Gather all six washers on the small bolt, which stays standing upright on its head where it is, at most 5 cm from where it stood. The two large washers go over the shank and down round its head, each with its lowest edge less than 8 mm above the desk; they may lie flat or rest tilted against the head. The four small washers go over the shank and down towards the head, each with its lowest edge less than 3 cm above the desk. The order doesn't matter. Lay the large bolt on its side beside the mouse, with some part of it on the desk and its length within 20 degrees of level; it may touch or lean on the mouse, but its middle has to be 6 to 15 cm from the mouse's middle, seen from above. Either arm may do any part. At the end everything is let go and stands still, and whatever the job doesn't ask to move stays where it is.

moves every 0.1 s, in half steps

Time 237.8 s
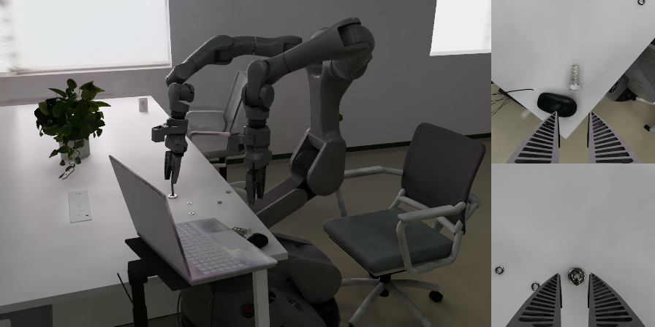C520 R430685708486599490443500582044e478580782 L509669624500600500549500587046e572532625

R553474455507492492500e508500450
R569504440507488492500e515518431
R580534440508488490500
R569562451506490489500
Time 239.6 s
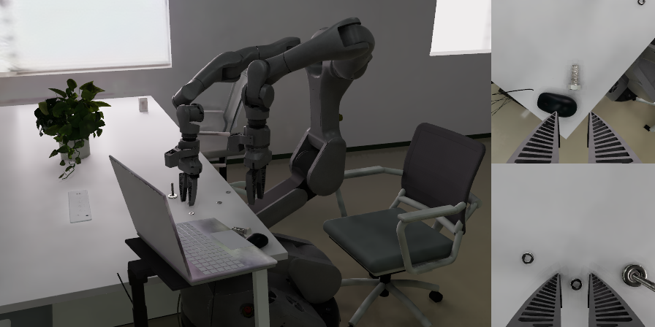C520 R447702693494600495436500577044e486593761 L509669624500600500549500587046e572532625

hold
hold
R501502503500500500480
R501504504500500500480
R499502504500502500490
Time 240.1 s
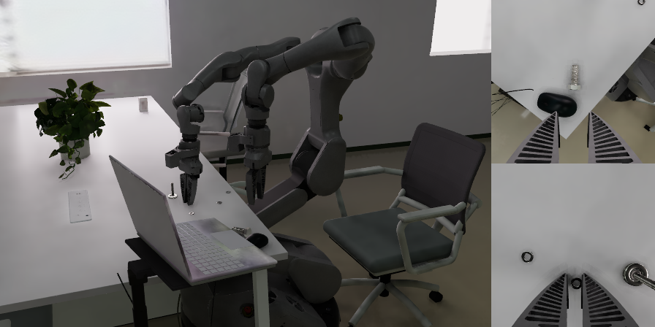C520 R447703694495600496436500577022e486593762 L509669624500600500549500587046e572532625

R497502501
hold
hold
hold
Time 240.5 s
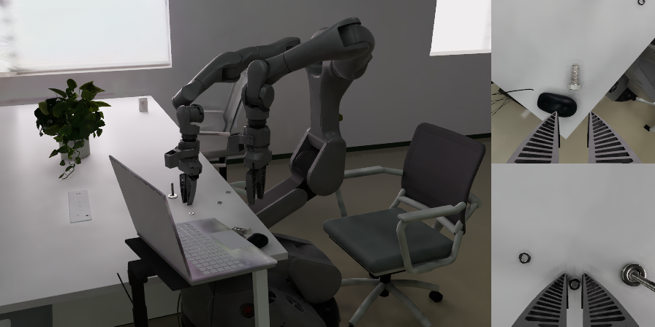C520 R447703694494600496436500577022e486594762 L509669624500600500549500587046e572532625

hold
hold
hold
R503500499
R502502501
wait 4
R500500500500500500493
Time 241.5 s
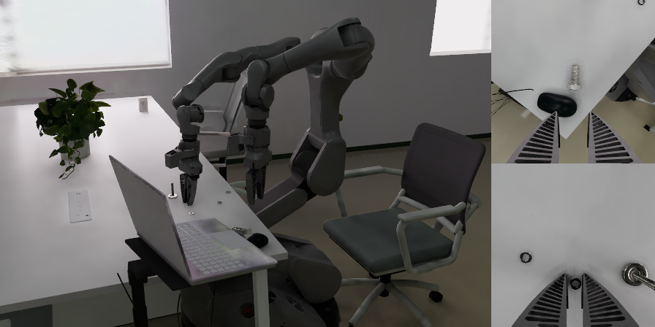C520 R447703694495600496436500577021e486594762 L509669624500600500549500587046e572532625

R500500500500500500493
R500502500500500500495
hold
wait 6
R497488503
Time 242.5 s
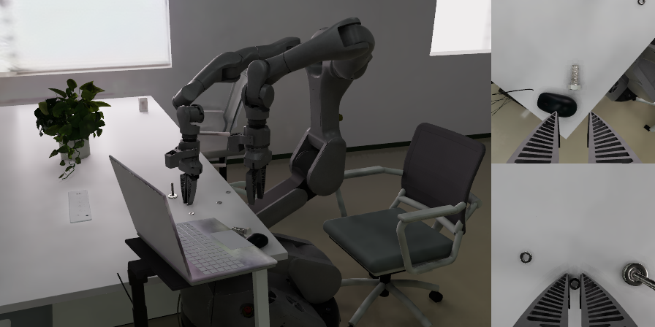C520 R447703694495600496436500577017e485593762 L509669624500600500549500587046e572532625

R496474505
R490458511
R484452513
R480454518499502504500
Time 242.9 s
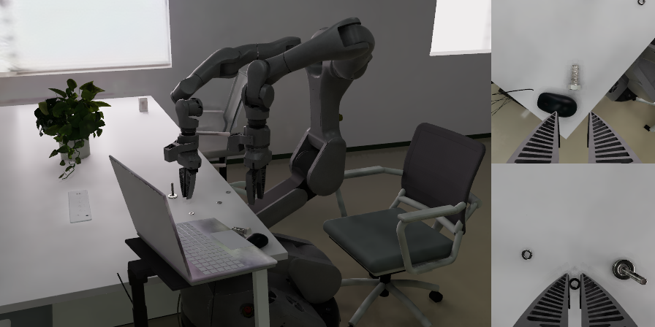C520 R446697696495600496436500577017e483589766 L509669624500600500549500587046e572532625

R480458520495504507500
R463444538492510510500
R448428554491514512500
R440440559492512510500
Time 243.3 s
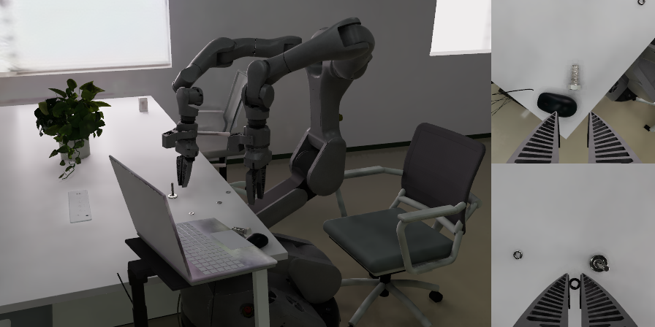C520 R440688705489599492441500581017e478581780 L509669624500600500549500587046e572532625

R445462557493508508500
R458486544496504505500
R469498531
R483506517
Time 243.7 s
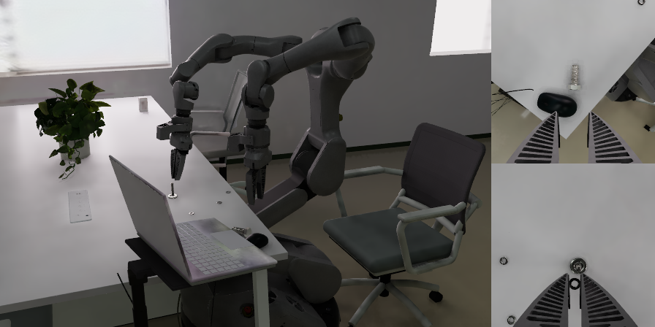C520 R433685711486599490443501582017e477579789 L509669624500600500549500587046e572532625

R492508510e500492500
R496506505e501490498
R493494495
R495494496
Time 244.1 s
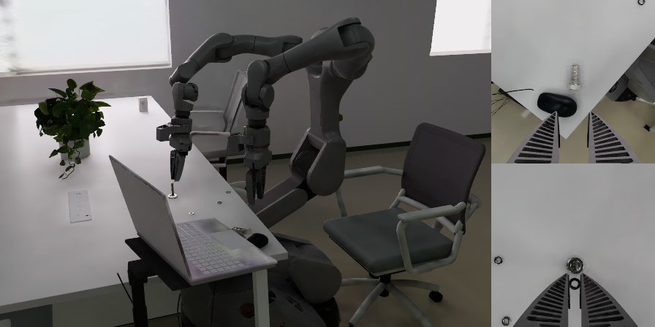C520 R433687713486599490443500582017e477578789 L509669624500600500549500587046e572532625

R496496499
R496496499
R496496499
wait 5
R492500493
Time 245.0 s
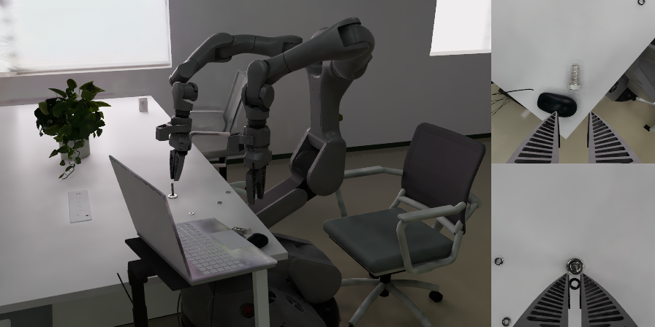C520 R432686712486599490443500582017e477578788 L509669624500600500549500587046e572532625

R481500487
R483502487
R487506489
R494508493
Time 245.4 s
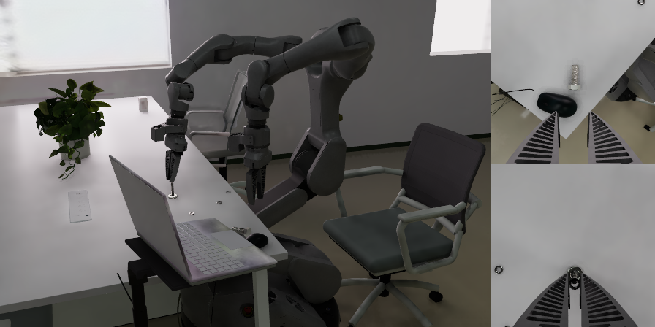C520 R429686710486598490444500583017e477579784 L509669624500600500549500587046e572532625

R499510497
R502508501
R502504501
hold
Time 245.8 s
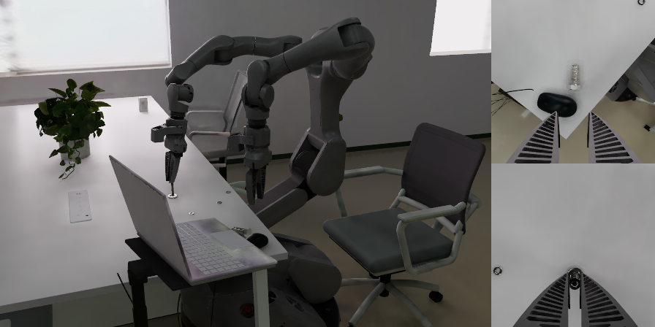C520 R428687710486599490444500583017e477580783 L509669624500600500549500587046e572532625

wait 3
R502502501
R502502501
R502504501
hold
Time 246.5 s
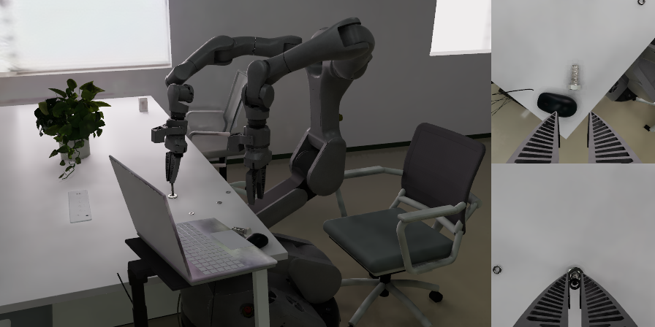C520 R429687710486599490443500582017e477580783 L509669624500600500549500587046e572532625

R500504500
hold
R500504500
hold
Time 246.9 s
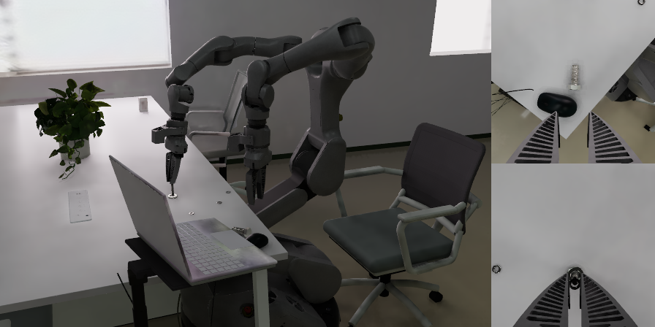C520 R429688710486599490443500582017e477581783 L509669624500600500549500587046e572532625

R498504499
R496504499
R500500500
R500500500
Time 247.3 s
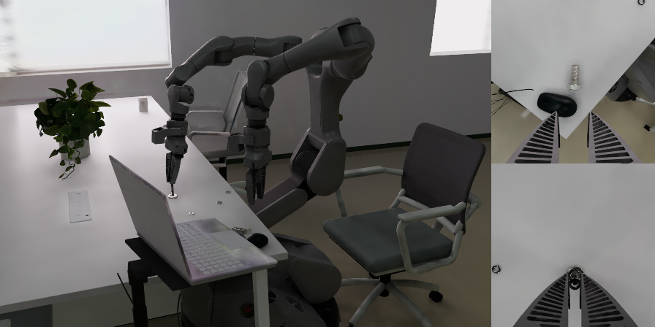C520 R429688710486599490443500582017e477581783 L509669624500600500549500587046e572532625

R500498500
hold
hold
hold
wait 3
